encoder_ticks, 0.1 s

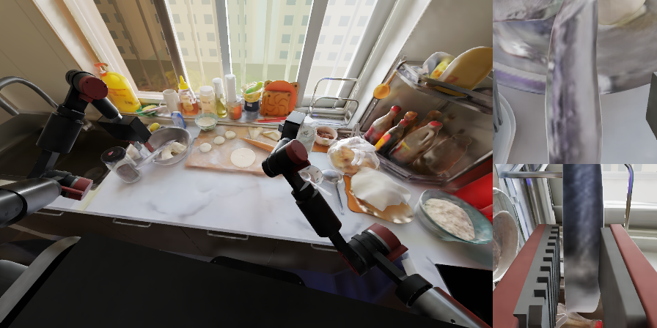R joints 149 -116 -127 -62 -45 78 -35, 654 -65 239, 94 -26 -21, 20 -7 98, 13. L joints -130 -52 106 -99 -51 116 -20, 507 535 139, 13 -6 -99, -4 -100 6, 51. Torso joints 520. Base. Head 12 50. Camera 109 13 625, 63 14 -76, 21 -98 -1
3744,724,601,1341,1536,2936,1654,13,574,1459,3249,927,1472,3372,1823,51,520,0,0,2048,2183,2614

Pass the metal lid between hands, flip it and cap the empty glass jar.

3743,732,603,1343,1540,2927,1654,7,574,1459,3249,927,1472,3372,1823,51,520,0,0,2048,2183,2614
